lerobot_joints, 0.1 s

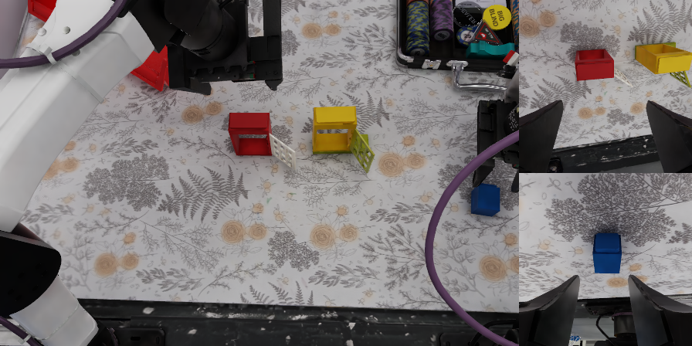R joints 0 95 67 -63 -2 9, 250 -297 67, -1 3 -100, -17 -99 -2, 50. L joints -33 107 112 -70 -5 -31, 341 74 210, 40 -16 -90, -5 -99 15, 90. Camera 7 -2 705, 37 8 -92, 2 -100 -8
{"right_j1.pos": -0.4, "right_j2.pos": 95.4, "right_j3.pos": 67.2, "right_j4.pos": -63.0, "right_j5.pos": -1.8, "right_j6.pos": 8.9, "right_grip.pos": 55, "left_j1.pos": -33.3, "left_j2.pos": 106.6, "left_j3.pos": 111.8, "left_j4.pos": -70.0, "left_j5.pos": -4.9, "left_j6.pos": -31.4, "left_grip.pos": 99}

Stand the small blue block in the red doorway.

{"right_j1.pos": -0.4, "right_j2.pos": 95.7, "right_j3.pos": 67.4, "right_j4.pos": -63.7, "right_j5.pos": -1.8, "right_j6.pos": 8.9, "right_grip.pos": 54, "left_j1.pos": -33.2, "left_j2.pos": 106.9, "left_j3.pos": 111.9, "left_j4.pos": -69.6, "left_j5.pos": -4.7, "left_j6.pos": -31.4, "left_grip.pos": 100}
